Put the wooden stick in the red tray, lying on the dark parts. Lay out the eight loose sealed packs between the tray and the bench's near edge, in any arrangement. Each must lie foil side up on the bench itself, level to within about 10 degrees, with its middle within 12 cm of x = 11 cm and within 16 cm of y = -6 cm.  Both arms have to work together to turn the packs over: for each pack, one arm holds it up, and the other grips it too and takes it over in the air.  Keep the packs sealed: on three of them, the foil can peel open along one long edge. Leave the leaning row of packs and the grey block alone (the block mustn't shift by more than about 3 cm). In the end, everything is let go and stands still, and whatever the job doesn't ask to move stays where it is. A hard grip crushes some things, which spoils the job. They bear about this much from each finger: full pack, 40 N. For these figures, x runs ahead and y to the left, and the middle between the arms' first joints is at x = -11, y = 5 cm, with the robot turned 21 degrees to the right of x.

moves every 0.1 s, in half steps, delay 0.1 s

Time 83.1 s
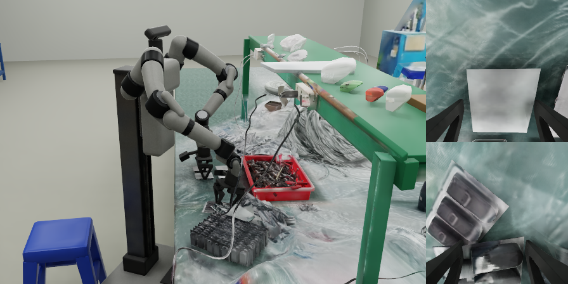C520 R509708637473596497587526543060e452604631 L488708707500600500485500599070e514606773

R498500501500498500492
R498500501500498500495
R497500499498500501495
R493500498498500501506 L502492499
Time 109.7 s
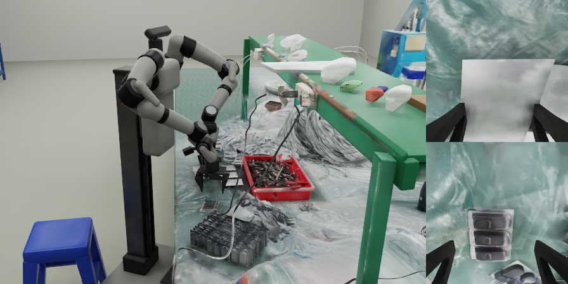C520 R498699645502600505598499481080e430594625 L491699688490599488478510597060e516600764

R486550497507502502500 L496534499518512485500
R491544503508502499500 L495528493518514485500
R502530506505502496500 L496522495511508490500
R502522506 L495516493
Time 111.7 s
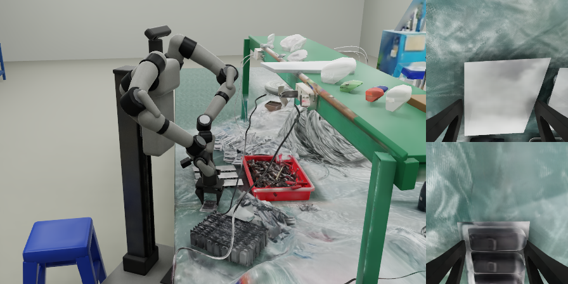C520 R496710644502600508598500479058e431600625 L491708688500600501485499599071e514603754

R499484504502500499506 L500488500
R499468504 L500478500499500503500
R502456506508498497500 L505474496492496507500
R506452498511498494500 L518474496487490511500
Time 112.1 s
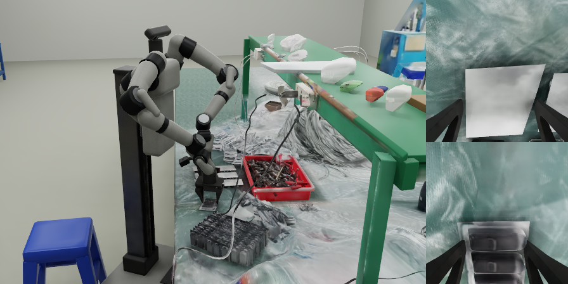C520 R496707646502599511598500480058e430598625 L489705687497600498486501599071e515603756

R506456500520500491500 L524478496484488514508
R511458507527500486500 L521480494483488517508
R513462506532498482500 L522480490480484520505
R505468507534498483500 L520482491477484523500
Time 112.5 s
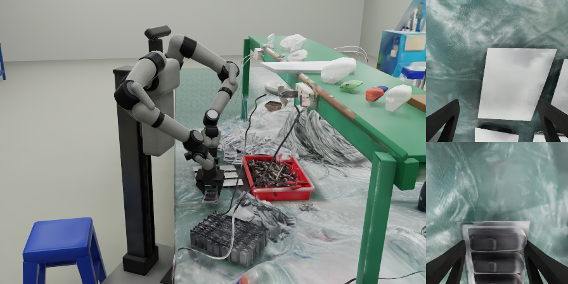C520 R499699649511595530598494482058e426594625 L494700684488598484478513597079e516602765

R503472503533500486500 L517486494477484525500
R506470506535500485500 L519486493477484525500
R510468509534498483500 L522484490475484526500
R507468508534498483500 L524488491475482526500
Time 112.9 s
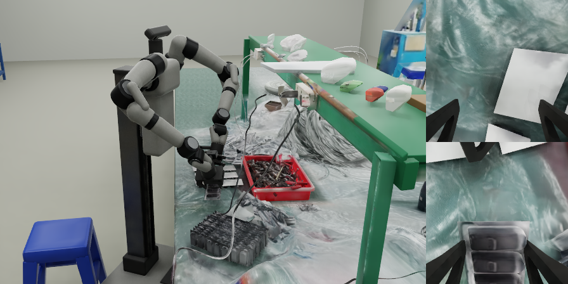C520 R500694651520583553598488482058e424594624 L496696680473589464467526591079e515605774

R508470510534498483500 L525490493477482525500
R508470510534498483500 L520486491477484525500
R509470512537498485500 L522484490477484525500
R509468518537496485500 L522486490475482524500
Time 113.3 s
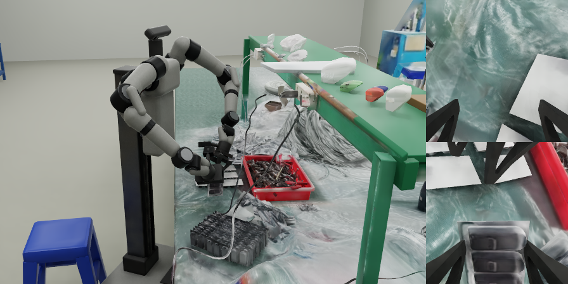C520 R502688653529564571596481478058e424599624 L500692677463576446453534581079e514610780

R509470520536496483500 L522488490475482524500
R509468518536496483500 L520488491477484525500e492528513
R510470516537496485500 L522486490477484525500
R511468517536494483500 L523484487475484526500
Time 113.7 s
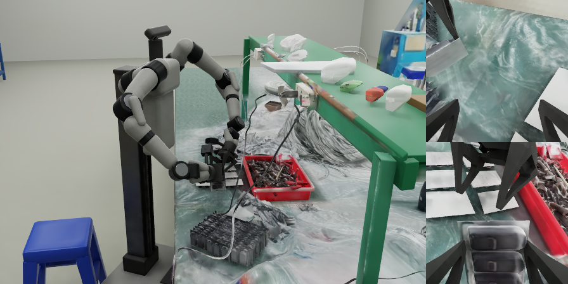C520 R503683656533543584594477475058e425606624 L503689675458560432441539570079e512615783

R511468517536496483500 L521484488475484526500
R511468517536496483500 L519488489475484526500
R510468516536496483500 L521484486475484526500
R511468517536496481500 L521486486475484526500
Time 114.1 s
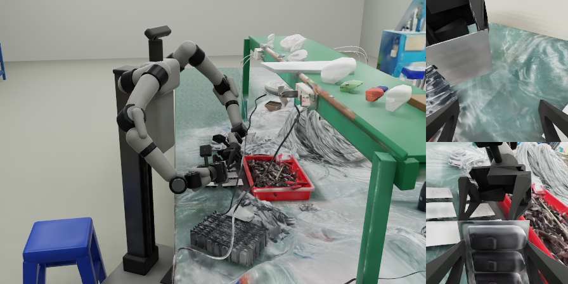C520 R506676659534512593591473470058e427618627 L508685672458536417426538555079e509624784

R511468517536496481500 L517482483473486525500
R510468516536496481500 L517482483473486525500
R505480509521496488500 L514488486481488519500
R501492504507498495500 L507492491488494515500
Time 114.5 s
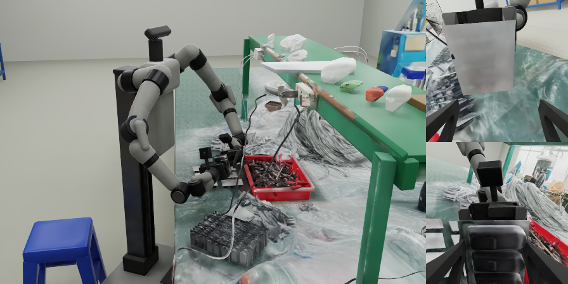C520 R507671662533487594589470465058e428627630 L511682669462515409416535541079e506631783

R499494498 L508490493491496510500
R501494496 L511492494491494510500
R501494496 L509494495491494510500
R501494496 L505496496493496509500
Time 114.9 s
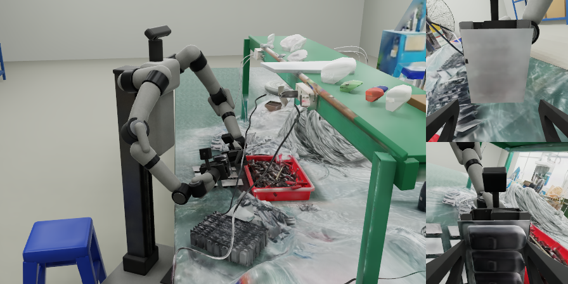C520 R507671663532487594589470465058e429629631 L512680667465506407412532535079e504634782

R501494496 L504498499
R501496497
R501496497 L504498499
hold
